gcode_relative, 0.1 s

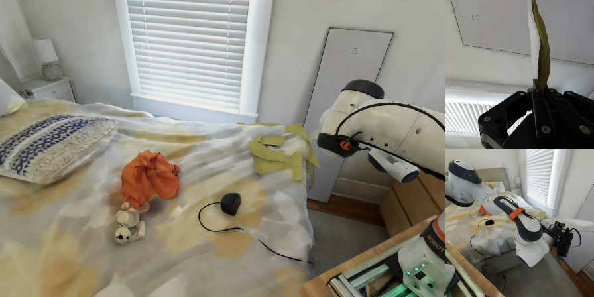R 569 -396 167, 94 -34 1, -1 -8 -100, 5. Camera -68 646 712, 75 -35 -56, -40 -91 4

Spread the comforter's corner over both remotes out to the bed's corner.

G91 G1 X-1.7 Y-1.0 Z-9.9 A1.5 B-0.2 C0.3 S0.0
